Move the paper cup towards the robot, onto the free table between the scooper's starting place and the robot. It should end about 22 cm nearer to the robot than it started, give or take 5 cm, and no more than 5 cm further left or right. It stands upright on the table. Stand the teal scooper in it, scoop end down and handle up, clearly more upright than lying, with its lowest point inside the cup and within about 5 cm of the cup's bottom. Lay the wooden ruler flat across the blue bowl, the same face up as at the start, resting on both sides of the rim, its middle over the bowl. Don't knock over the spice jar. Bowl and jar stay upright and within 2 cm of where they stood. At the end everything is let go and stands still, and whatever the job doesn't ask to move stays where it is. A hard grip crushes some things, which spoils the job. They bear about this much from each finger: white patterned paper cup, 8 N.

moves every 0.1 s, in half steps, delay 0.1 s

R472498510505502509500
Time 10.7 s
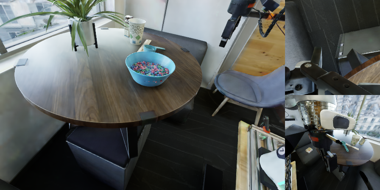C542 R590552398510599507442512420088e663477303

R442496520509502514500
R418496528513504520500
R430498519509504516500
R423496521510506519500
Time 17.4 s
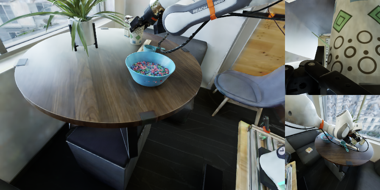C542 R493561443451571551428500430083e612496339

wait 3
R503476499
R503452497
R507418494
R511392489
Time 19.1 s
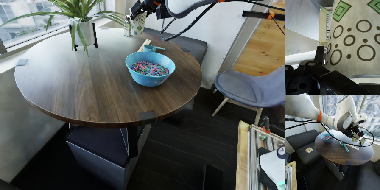C542 R494547442451571551428500430083e615493337

R507496494
R504496495
R503496497
hold
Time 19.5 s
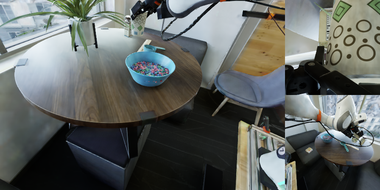C542 R494546442451571550428500430083e616493337

hold
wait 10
R521492485
R543484468
R567474451502502501500
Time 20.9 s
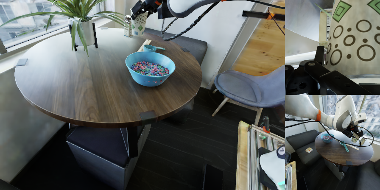C542 R496546441451571550428500430083e618491335

R563476454
R575476448
R580480444
R589482438
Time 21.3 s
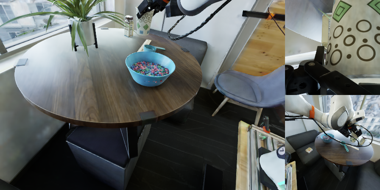C542 R503542434451571550429500430083e625486330

R574488450
R577490447
R579492443
R585494439
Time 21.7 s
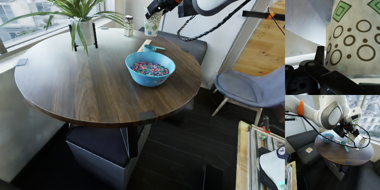C542 R513540427451571550429501430083e634481323

R569494450
R571500446500504504500
R574506443500504504500
R581512437500504504500
